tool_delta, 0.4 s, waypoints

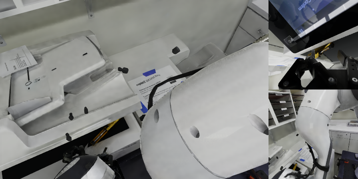R -124 650 215, 8 71 69, -97 -10 22, 60. Camera 692, 0 82 57, 100 0 0

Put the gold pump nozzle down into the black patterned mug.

R487511552500500500501
